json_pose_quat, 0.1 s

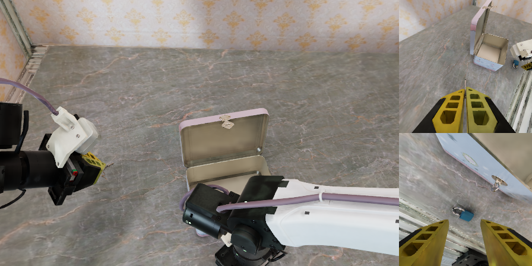R 127 -81 48, 13 -6 -99, 71 -69 13, 50. L 231 193 170, 50 -60 -62, -77 -64 0, 0. Camera -98 -19 697, 62 6 -78, 7 -100 -2
{"right": {"position": [0.127, -0.081, 0.048], "rotation": [0.052, 0.919, 0.388, 0.048], "gripper": 0.050}, "left": {"position": [0.231, 0.193, 0.170], "rotation": [0.185, 0.817, -0.381, 0.392], "gripper": 0.000}}

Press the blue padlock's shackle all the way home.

{"right": {"position": [0.123, -0.087, 0.048], "rotation": [0.082, 0.866, 0.493, -0.015]}}
